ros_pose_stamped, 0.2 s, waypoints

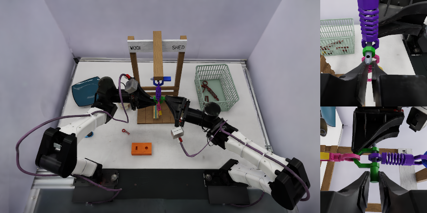R 248 -23 305, 32 95 -3, -4 4 100, 14. L 261 34 277, -5 -100 3, -100 5 1, 6. Camera -165 14 956, 51 -1 -86, 0 -100 1
right_pose: {position: {x: 0.2479, y: -0.0234, z: 0.3046}, orientation: {x: 0.100, y: 0.709, z: 0.685, w: 0.131}}
right_gripper: {position: 0.0137}
left_pose: {position: {x: 0.2610, y: 0.0342, z: 0.2770}, orientation: {x: 0.483, y: -0.499, z: 0.493, w: 0.524}}
left_gripper: {position: 0.0055}

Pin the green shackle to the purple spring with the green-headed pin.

right_pose: {position: {x: 0.2478, y: -0.0201, z: 0.3036}, orientation: {x: 0.098, y: 0.709, z: 0.687, w: 0.127}}
right_gripper: {position: 0.0000}
left_pose: {position: {x: 0.2602, y: 0.0382, z: 0.2760}, orientation: {x: 0.481, y: -0.502, z: 0.490, w: 0.526}}
left_gripper: {position: 0.0000}
